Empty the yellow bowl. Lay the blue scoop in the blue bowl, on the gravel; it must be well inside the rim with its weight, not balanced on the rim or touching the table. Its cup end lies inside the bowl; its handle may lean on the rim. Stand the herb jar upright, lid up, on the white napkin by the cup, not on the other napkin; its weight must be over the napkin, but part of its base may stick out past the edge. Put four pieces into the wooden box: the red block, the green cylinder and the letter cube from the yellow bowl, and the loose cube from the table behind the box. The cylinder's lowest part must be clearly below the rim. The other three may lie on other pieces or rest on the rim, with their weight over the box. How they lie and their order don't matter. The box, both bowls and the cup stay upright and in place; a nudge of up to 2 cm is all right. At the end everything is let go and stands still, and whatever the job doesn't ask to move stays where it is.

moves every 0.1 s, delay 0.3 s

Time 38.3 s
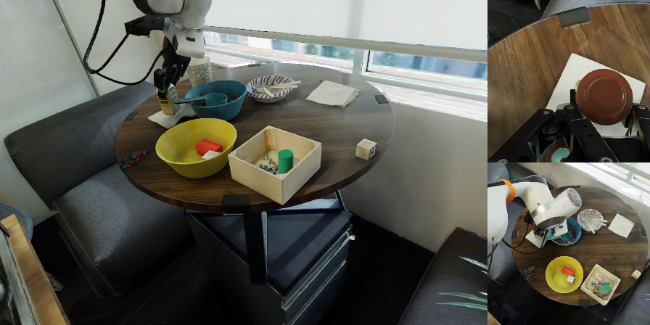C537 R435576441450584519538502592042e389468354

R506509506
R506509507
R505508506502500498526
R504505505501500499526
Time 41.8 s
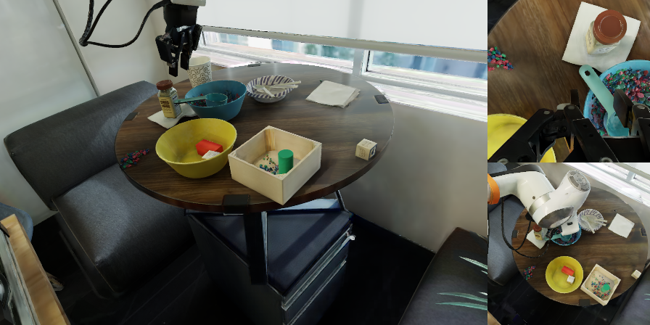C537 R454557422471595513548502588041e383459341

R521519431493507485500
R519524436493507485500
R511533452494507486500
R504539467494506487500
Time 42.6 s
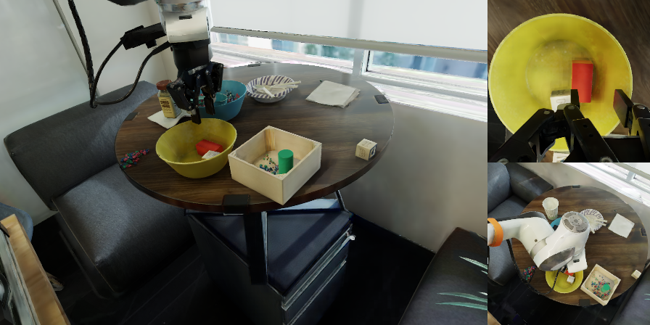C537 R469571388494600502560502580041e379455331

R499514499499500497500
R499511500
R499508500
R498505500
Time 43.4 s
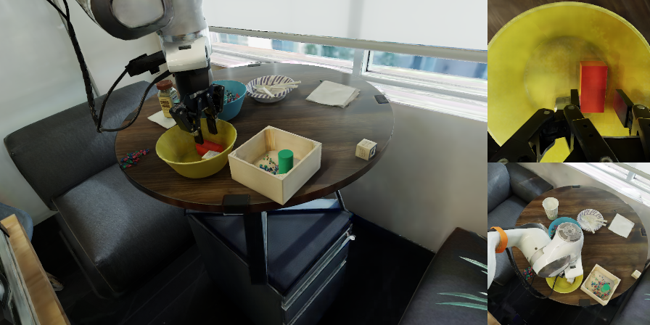C537 R469582386498600499561502579041e381456333

R497501500
R497500499
R498499498
R499498497
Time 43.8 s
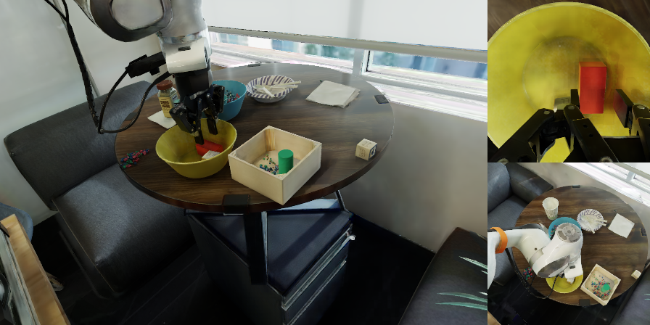C537 R468583386499600500561501579041e381456333

R500497497
R500497498
R500497498
R500498499
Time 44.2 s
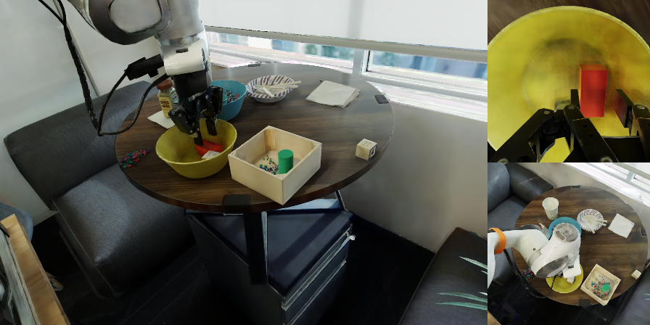C537 R468583386500600499561501579041e381456333

hold
hold
hold
hold
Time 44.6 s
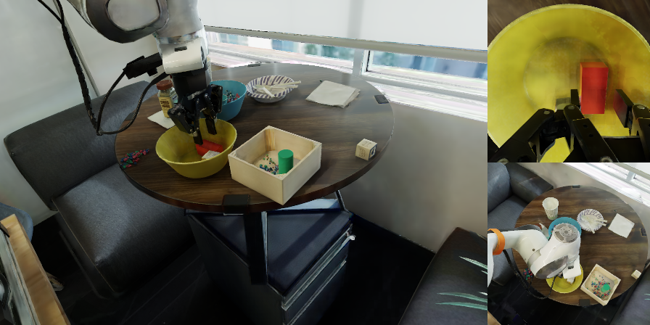C537 R468582386500600500561500579041e380456332

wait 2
R501504500
R501507500
R502508501
R503510501
R504512502
R504512502
R504513503
R505514503
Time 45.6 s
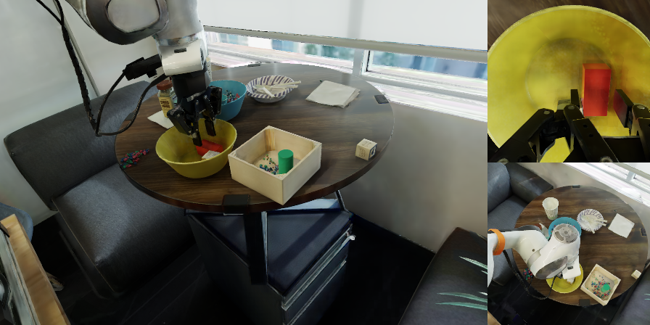C537 R467583385500600499561501579041e381456333

R504513504
R504514504
R504514504
R504513505
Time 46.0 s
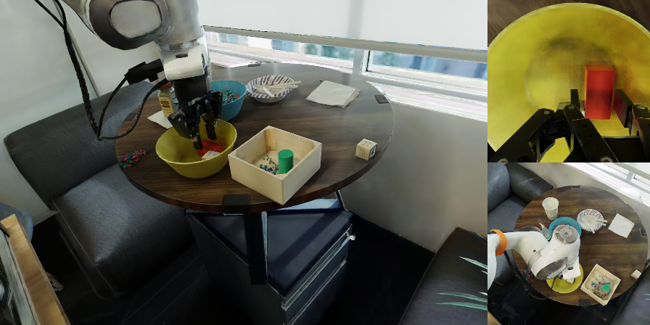C537 R467586385500600498561502579041e381456334

R503515504
R502518504
R503517505
R503513505
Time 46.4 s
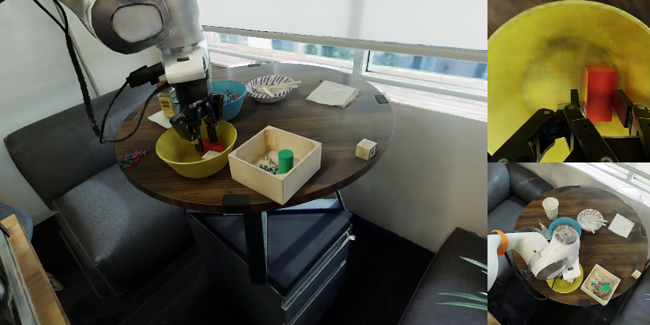C537 R468587385500600498561501579041e382457335

R503509506
R503506507503500500500
R502505507503500500500
R502505507503500501460
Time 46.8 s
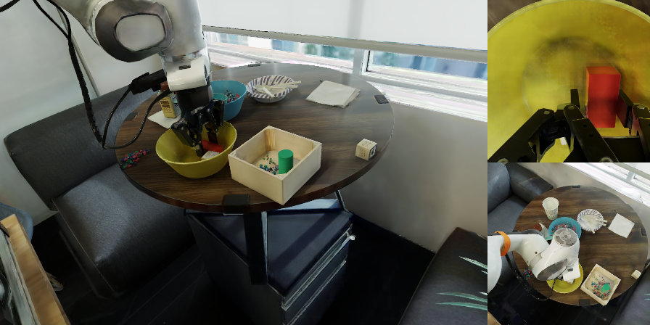C537 R468590384500600497561502579041e383458336

R501505505502500501460
R502504504502499501461
R502502502501499500470
R502502502500500500470
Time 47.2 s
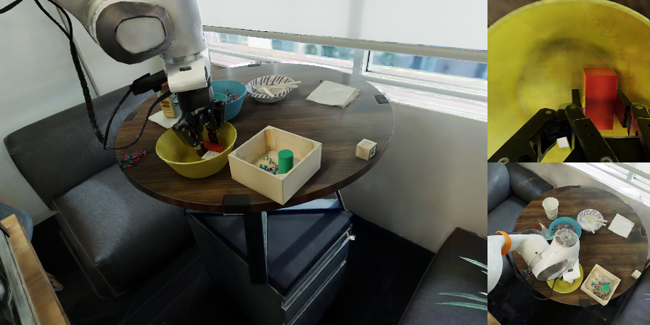C537 R468591385500600499562501579034e383458337

R502502501500500500470
R502502501
R501502500
R501502500
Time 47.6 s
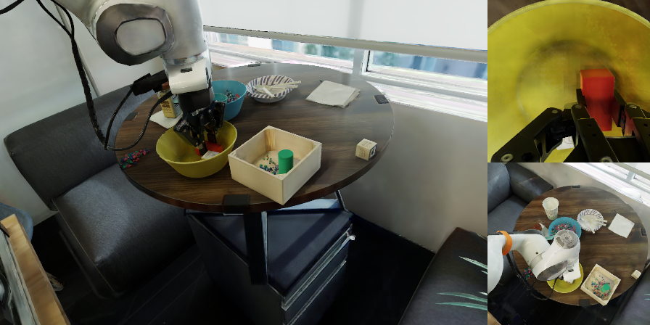C537 R468591386500600500561500579029e384458337

R501502500
R501502500
R501502500
R501502500
R501502500
R501502500
R501502500
R501502500
R501502500
R504489503
R506476505
R507457505
R504440503499501501490
R506427495498502501490
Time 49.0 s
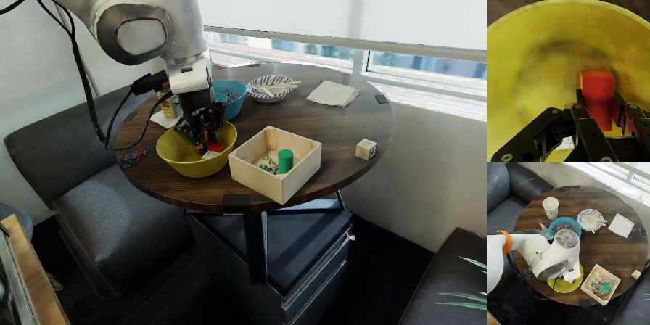C537 R469591386500600500561500579029e384458337

R510420486498504501490
R525434470497505501490
R539452458497505501490
R551472449496505501490
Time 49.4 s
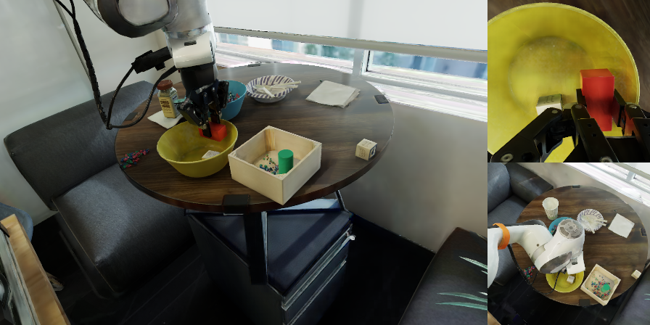C537 R472579390500600502561498579029e382457334

R557486448496504501490
R555501454496503502490
R552511462497503502490
R537522475497502503490
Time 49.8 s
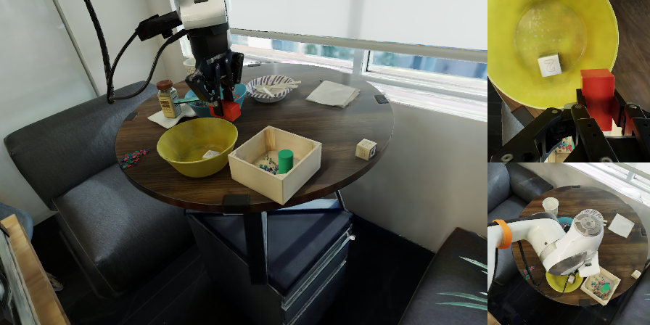C537 R484565381502600503564497576029e382456330

R524529485497502503490
R512520494497501502490
R507508498
R505497499
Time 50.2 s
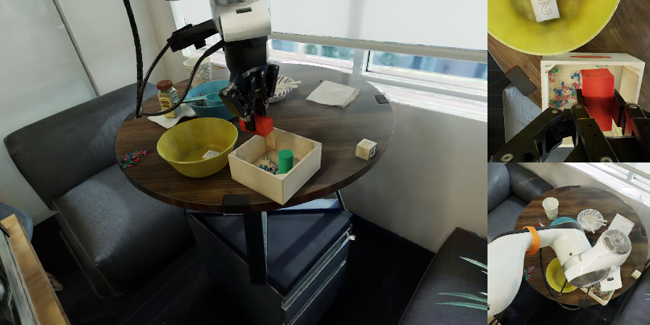C537 R498570370501600502567498575029e390460334

R503490499
R502488499
R500489498
R497500497
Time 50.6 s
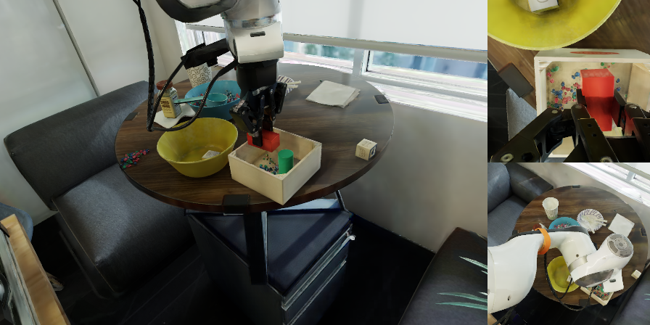C537 R500576369499600499567501575029e394463337

R495510497
R494519498
R494526500
R496531501
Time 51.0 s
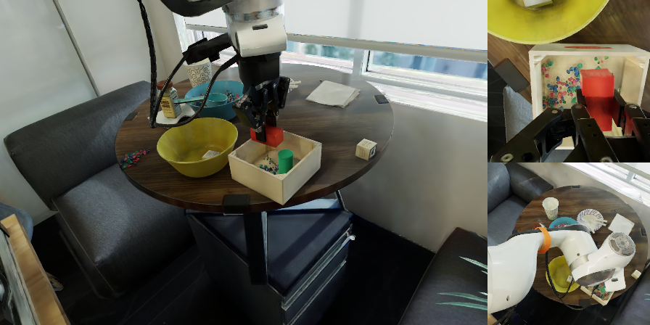C537 R501575369501600500567500574029e394463337

R498533502
R499532502
R499531502
R499527502
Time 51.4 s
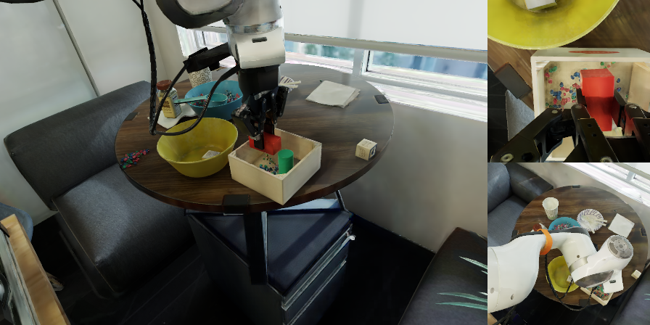C537 R500578369499600500567501574029e395464338

R499523502
R499517502
R499511501
R499508501501500499514
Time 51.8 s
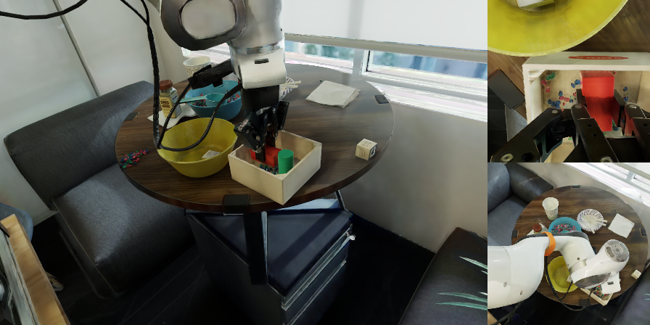C537 R500586369499600499567501574029e398466341

R498506501501500499510
R498506501501500499510
R498506501
R497506501
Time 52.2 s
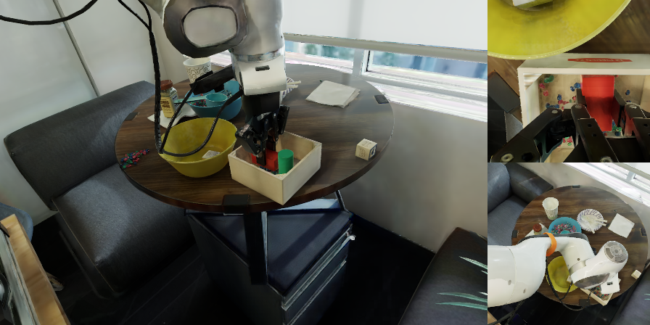C537 R500589369499600499567501574033e399467342

R498504500
R499502499
hold
hold
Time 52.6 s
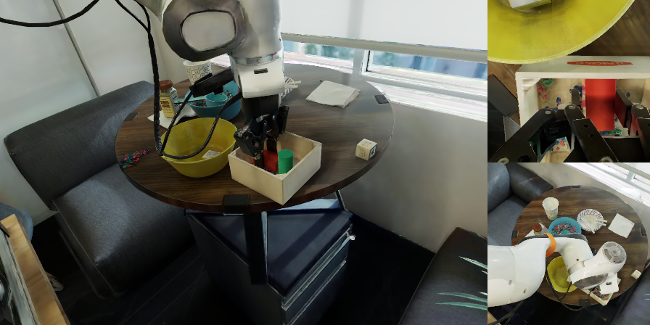C537 R500590370500600499567500574039e399467342

hold
hold
hold
hold
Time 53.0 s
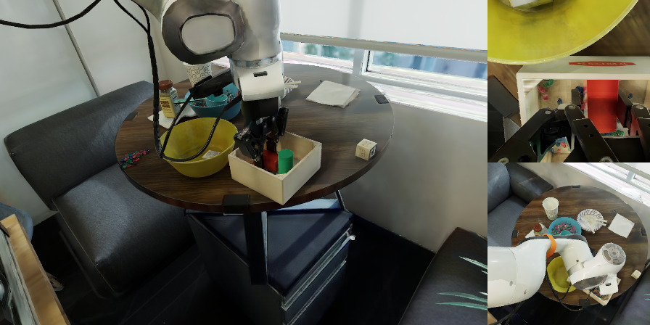C537 R500591369500600500567500574039e399467341

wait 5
R500485501
R500472500
R499457500
R497448498499499502500
R485441498498495502510
R475438497497492502510
R454453500496489502508
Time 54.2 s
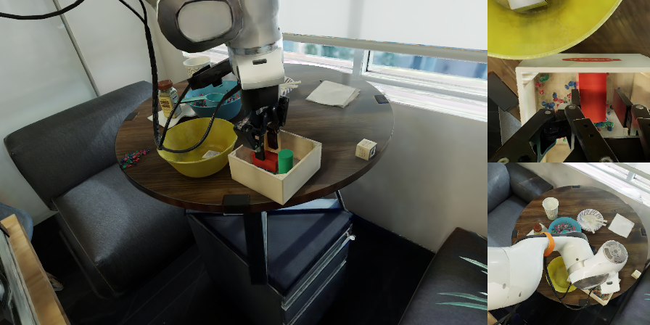C537 R501584371502600502567497574039e396465339

R435470503496488501500
R423493504496487501500
R419509504496488501500
R436525501497490500500
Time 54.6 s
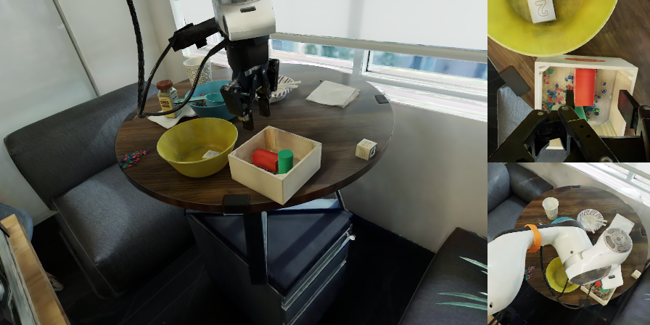C537 R496567373501600503562497579050e389459333

R455536498497492499500
R476540495497495499500
R490540493497497498500
R498531494497498498500
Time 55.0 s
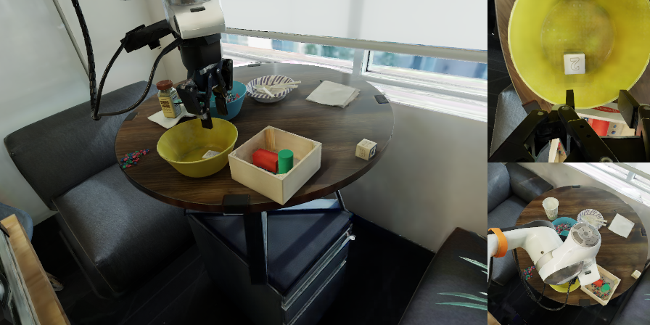C537 R475569377499600502550499586050e379454326

R502524495497499498500
R503518497
R504515498
R504512499
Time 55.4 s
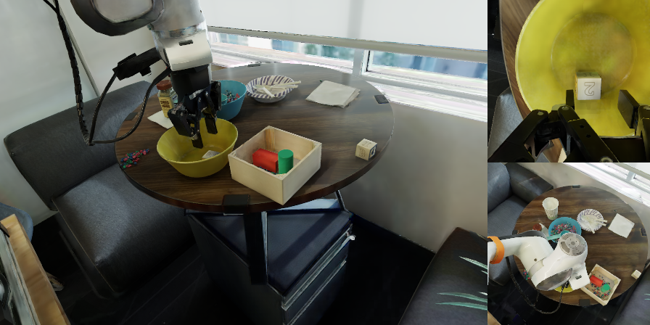C537 R470578376499600502548499588050e378454326

R504509499
R503507499
R503506499
R503506499
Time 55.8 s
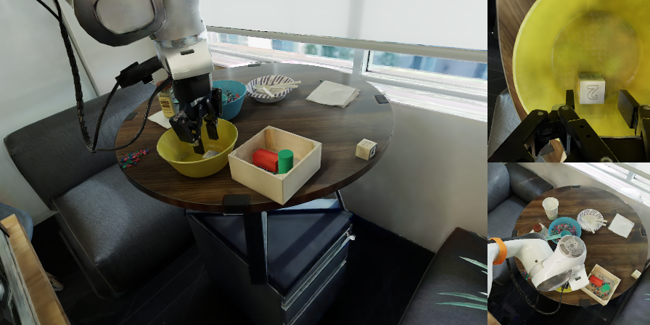C537 R470581376500600501548499588050e379454328

R503506499
R503505498
R503504498
R503502498
R503500498
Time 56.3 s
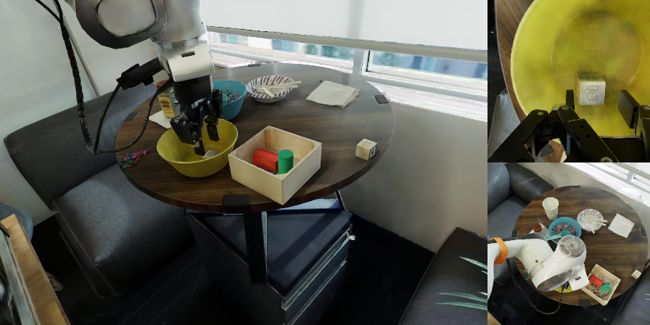C537 R470582376500600501548499588050e380455328

R502499498
R502498499
R502498500
R501498500
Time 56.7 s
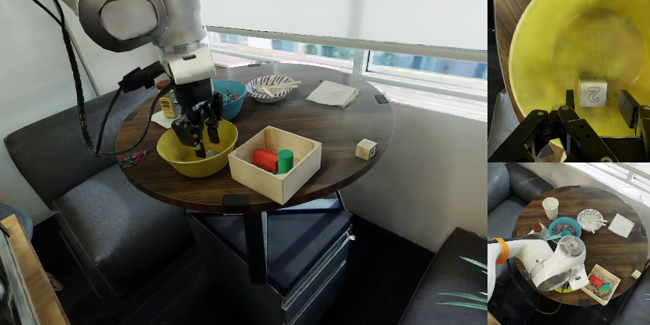C537 R470583375500600500547500588050e380455329

hold
hold
hold
hold
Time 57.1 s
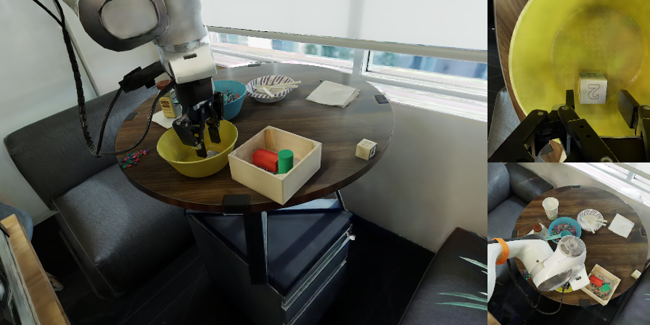C537 R471583375501600500547500588050e380455329

R499503501500498501492
R500506501500496501492
R500506501500495501494
R500509501500495501500
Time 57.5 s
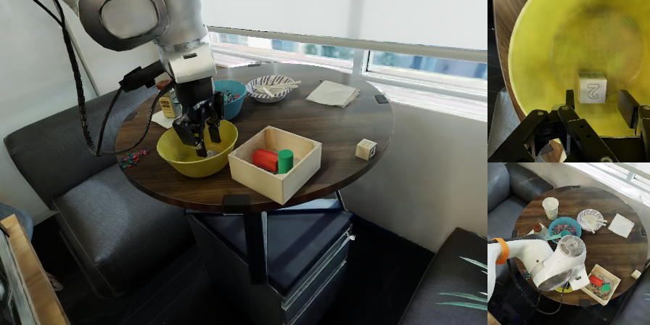C537 R471583375501600499547500588049e380455329

R501510501501496501500
R502509502501497500500
R502510502501497500500
R502511502
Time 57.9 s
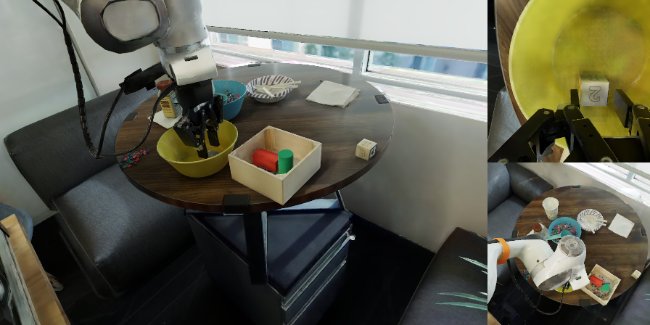C537 R471584375500600499546501589041e381455330

R501510503502498500500
R501510503502498500500
R500511503502498500500
R500510503502498501500
